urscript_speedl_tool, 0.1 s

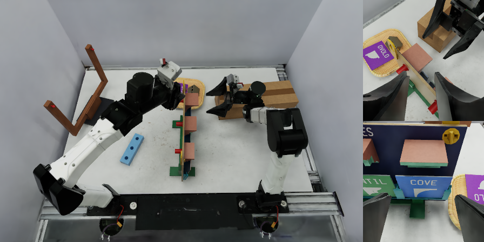R 104 779 554, -100 -3 2, 2 1 100, 82. L -24 618 483, 66 31 69, 72 -1 -69, 35. Camera 959, -2 86 51, 100 2 0

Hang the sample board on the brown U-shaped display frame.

speedl(in_tool([0.000, 0.000, 0.000, 0.00, 0.00, 0.00]), a=5) # right
rq_move(21) # right
speedl(in_tool([-0.215, 0.124, -0.035, 1.05, -0.64, -0.58]), a=5) # left
rq_move(157) # left
